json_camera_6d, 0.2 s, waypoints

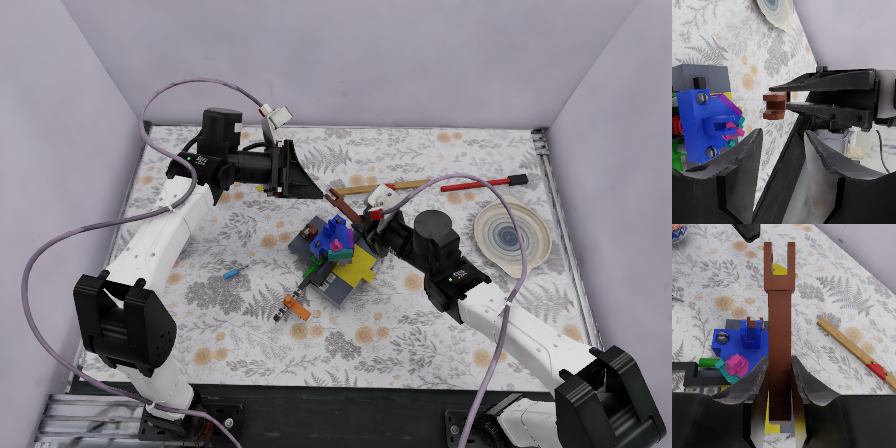R 45 -5 793, -73 -46 51, 63 -74 23, 16. L -42 -62 755, 93 3 38, 38 2 -93, 35. Camera 909, 0 -46 -89
{"right": {"position": [0.045, -0.005, 0.793], "rotation": [-0.272, -0.485, -0.831, 0.630, -0.742, 0.228], "gripper": 0.016}, "left": {"position": [-0.042, -0.062, 0.755], "rotation": [0.034, -0.999, -0.011, 0.378, 0.023, -0.926], "gripper": 0.035}}

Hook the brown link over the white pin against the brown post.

{"right": {"position": [0.040, -0.014, 0.790], "rotation": [-0.186, -0.502, -0.845, 0.673, -0.692, 0.263], "gripper": 0.000}, "left": {"position": [-0.041, -0.063, 0.756], "rotation": [0.032, -0.999, -0.016, 0.380, 0.027, -0.924], "gripper": 0.036}}
